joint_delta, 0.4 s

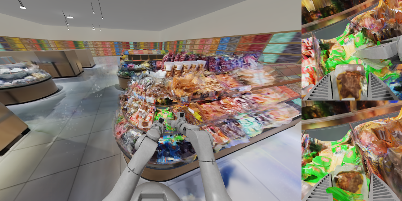R joints -58 4 -1 -123 6 -60 -4, 615 -179 965, 82 7 -57, -1 -99 -13, 83. L joints 56 -2 36 -119 17 61 2, 560 -68 975, 79 -26 -56, -43 -88 -20, 80. Base. Camera 53 25 1551, 84 -1 -54, 0 -100 1

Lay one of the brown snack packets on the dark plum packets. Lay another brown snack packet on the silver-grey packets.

R500500498501501502500499 L500500499501498500500499 B500500500
